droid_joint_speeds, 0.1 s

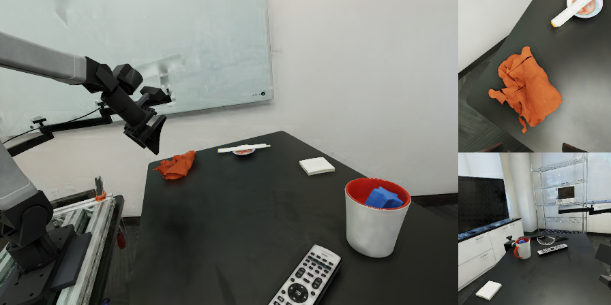R joints 45 87 64 -35 4 18, 243 247 122, 42 31 -85, 47 -88 -9, 74. Camera 310 -451 354, 24 88 -40, 94 -32 -15

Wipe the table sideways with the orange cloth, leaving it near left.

[0.01, 0.00, 0.01, -0.02, 0.02, 0.02, 0.00]
